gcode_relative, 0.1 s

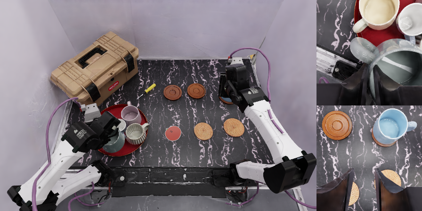R 337 -259 242, 78 -12 -62, -10 -99 7, 34. L 127 293 197, 55 31 -78, 39 -92 -9, 7. Camera -172 28 947, 52 2 -86, 0 -100 -2

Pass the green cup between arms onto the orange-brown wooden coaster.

T1 G91 G1 X-12.7 Y18.8 Z11.4 A-1.2 B-0.7 C8.7 S34.0
T2 G91 G1 X21.5 Y-21.3 Z11.6 A0.6 B-0.2 C-6.6 S0.0
